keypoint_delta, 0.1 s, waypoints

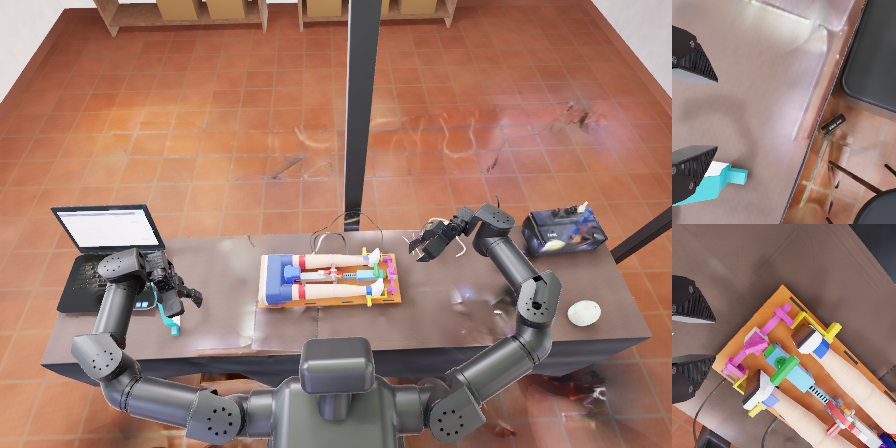R 280 1129 591, -30 95 5, -68 -25 69, 31. L -501 1187 418, 5 100 -4, -92 3 -39, 61. Camera 1339, 0 84 54, 100 0 0

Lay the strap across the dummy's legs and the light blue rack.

R500500500497499503504501497 L482502489495500503505500503
